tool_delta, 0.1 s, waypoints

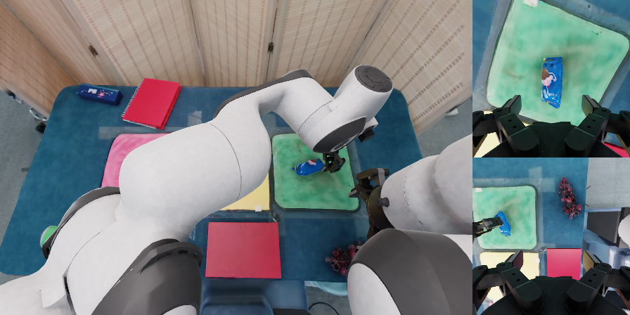R 218 436 66, 2 100 4, -3 4 -100, 85. L 236 642 288, 0 100 0, 35 0 -94, 85. Camera 761, -2 91 40, 100 2 0

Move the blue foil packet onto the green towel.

done
